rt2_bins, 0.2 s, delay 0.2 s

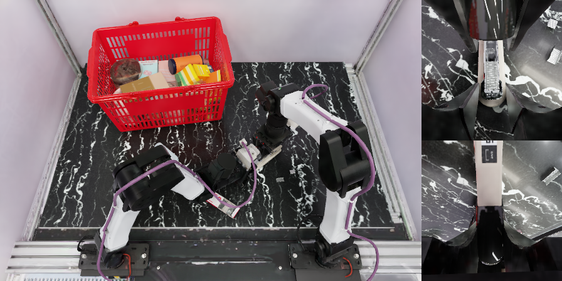R 308 -138 81, -4 2 -100, -78 -62 2, 27. L 285 -109 19, 56 -74 -37, -80 -60 0, 37. Camera -170 13 957, 51 1 -86, 0 -100 -1

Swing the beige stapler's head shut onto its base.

0 126 131 120 129 129 128 197 128 128 128 128 128 128 174
